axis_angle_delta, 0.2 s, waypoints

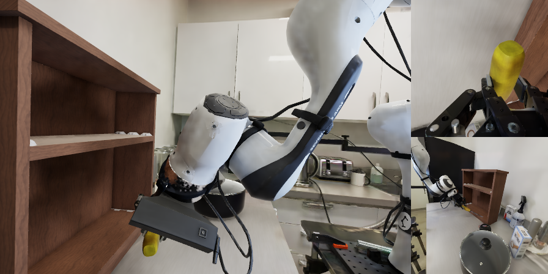R 611 120 114, 45 -35 -82, 88 31 36, 35. Camera 424 530 354, 19 -98 -4, -98 -20 5

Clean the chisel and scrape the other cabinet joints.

position: -4.2 -1.7 3.4; rotation: 0.32 0.49 0.81 11.6; gripper: 0.0
